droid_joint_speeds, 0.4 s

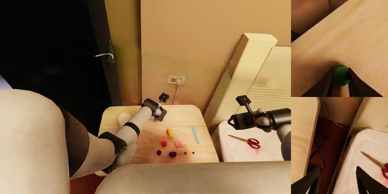R joints 22 42 23 -123 18 62 -29, 451 -386 114, 52 9 -85, 18 -98 1, 52. L joints -11 -6 -27 -64 -8 42 -13, 570 -37 20, 43 -33 -84, -62 -79 0, 21. Torso joints 640. Base. Camera 62 61 702, 69 -2 -72, -2 -100 0

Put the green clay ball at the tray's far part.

[0.00, 0.00, 0.00, 0.00, 0.00, 0.00, 0.00, 0.42, -0.01, 0.00, 0.00, 0.00, -0.01, -0.01, -0.02, 0.52, 0.000, 0.000, 0.000, 0.000]
